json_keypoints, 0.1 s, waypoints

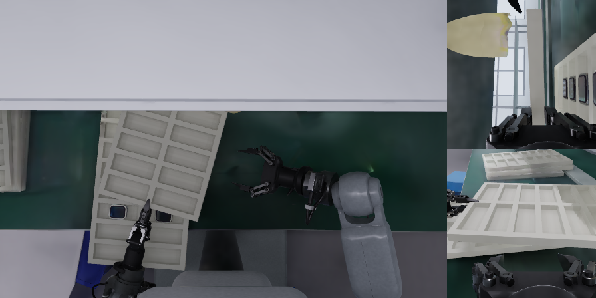R 292 -42 130, 17 81 -55, 98 -19 2, 83. L 197 193 92, 97 -26 0, -1 -4 -100, 20. Camera 293 6 1058, 5 -1 -100, 0 -100 1
{"right": {"points": [271.3, -139.8, 197.0, 241.0, -32.1, 129.6, 342.2, -51.9, 131.3]}, "left": {"points": [81.5, 224.3, 92.0, 197.2, 192.2, 72.7, 197.5, 194.0, 112.2]}}

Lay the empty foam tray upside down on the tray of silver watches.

{"right": {"points": [245.5, -162.8, 186.3, 206.8, -58.5, 117.2, 310.9, -72.8, 117.1]}, "left": {"points": [87.1, 236.0, 91.8, 204.4, 210.8, 81.5, 204.8, 212.3, 101.5]}}
